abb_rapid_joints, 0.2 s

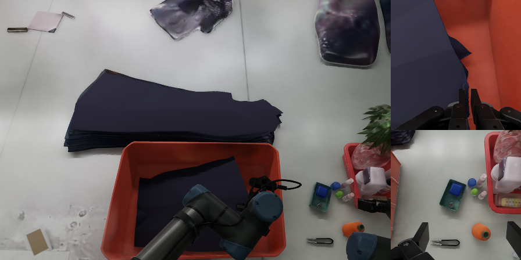R joints -100 -70 -113 -63 96 -13, 420 -488 344, 41 3 -91, 6 -100 0, 88. L joints -127 -100 -100 -60 95 -28, 399 -135 207, 18 -4 -98, -16 -99 1, 9. Camera 146 52 1277, 47 3 -88, 6 -100 0
T_ROB_R: MoveAbsJ [-100.0,-70.2,-112.6,-63.3,95.9,-12.7], vmax, fine, tool0;
T_ROB_R: g_MoveTo 87.6;
T_ROB_L: MoveAbsJ [-127.0,-99.8,-100.2,-60.4,94.9,-28.1], vmax, fine, tool0;
T_ROB_L: g_MoveTo 9.0;

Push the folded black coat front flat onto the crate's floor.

T_ROB_R: g_MoveTo 87.2;
T_ROB_L: MoveAbsJ [-127.3,-101.2,-100.7,-58.8,94.7,-28.4], vmax, fine, tool0;
T_ROB_L: g_MoveTo 0.1;
